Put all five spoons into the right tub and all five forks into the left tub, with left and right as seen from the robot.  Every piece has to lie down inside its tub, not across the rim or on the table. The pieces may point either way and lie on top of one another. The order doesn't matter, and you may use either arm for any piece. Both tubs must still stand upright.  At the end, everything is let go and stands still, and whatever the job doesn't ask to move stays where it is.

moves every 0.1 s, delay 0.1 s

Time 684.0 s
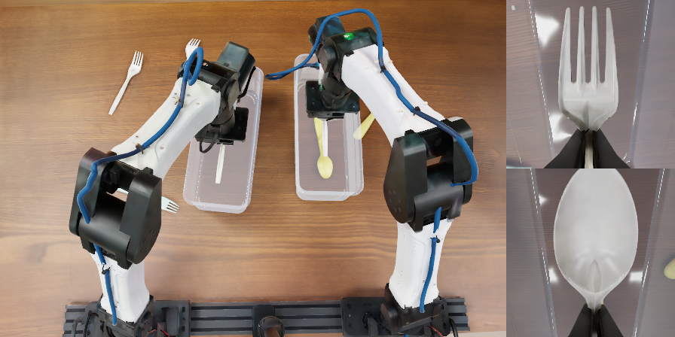C572 R538710348500600501600500498005 L485706334502600504600499491007

R504535491497499499496 L497555485492499504494
R504527491496500499496 L497543485492499504494
R504521492497500499496 L497533486493499503494
R504514493497500500521 L497525487494499503518
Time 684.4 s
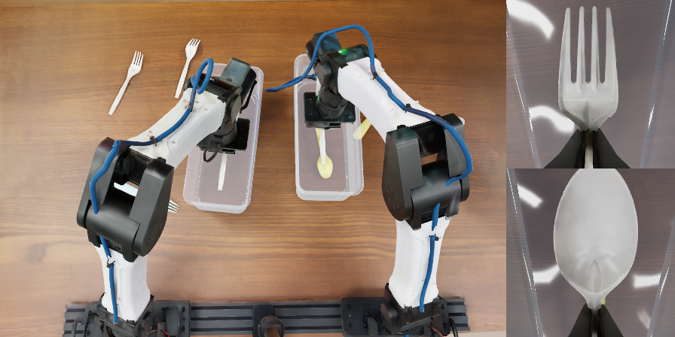C572 R539719348500600501600500499005 L485717334501600503600499490007

R503509493498500500521 L497522487494499503518
R502496499501500501514 L500507494497499501513
R500484505504500502500 L504494500500499500500
R499461509505500502500 L505469503502499499500
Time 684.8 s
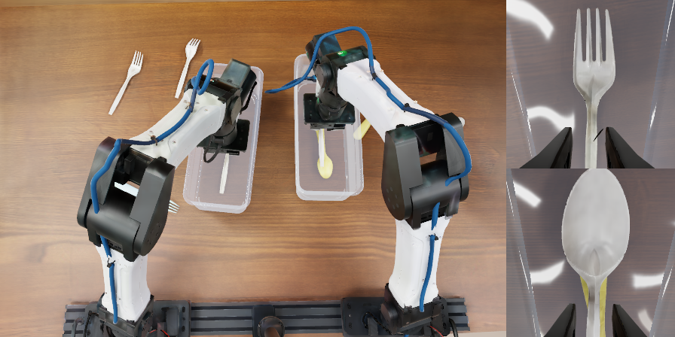C572 R539719348500600501600500499024 L485717334501600503600499490024

R497438512507500503500 L507445507504499498500
R498424513507501503514 L505433505503499498511
R500420507506501502514 L502432502502499499511
R511434507505506503507 L488453503499501501505
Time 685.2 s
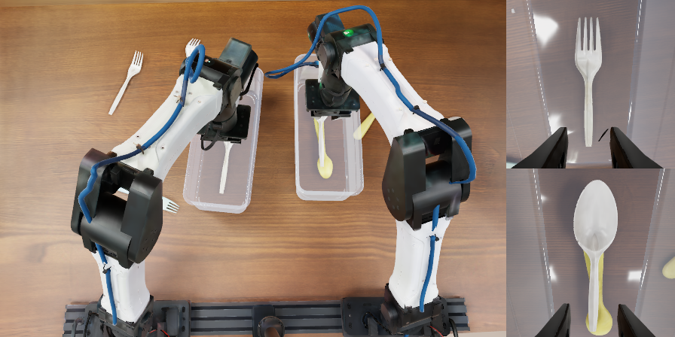C572 R538701349500600499600500500037 L485696334501600504600499490034

R522450510504510504500 L477473507498502502500
R542469519503520507500 L459493523501506501500
R558482530502529510500 L444505539504508500500
R567501532498536512500 L435515547505511500500
